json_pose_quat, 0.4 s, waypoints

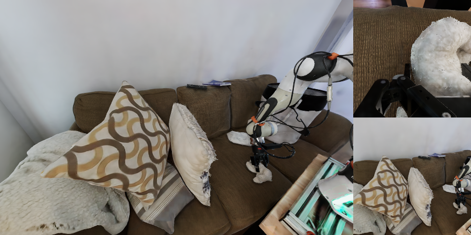R 259 -111 58, -64 25 -73, 22 97 13, 69. Camera 141 673 791, 69 -45 -56, -51 -86 6
{"arm": {"position": [0.259, -0.111, 0.058], "rotation": [0.354, -0.082, -0.926, -0.103], "gripper": 0.069}}

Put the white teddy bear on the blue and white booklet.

{"arm": {"position": [0.287, -0.119, 0.197], "rotation": [0.332, -0.226, -0.903, -0.151], "gripper": 0.029}}
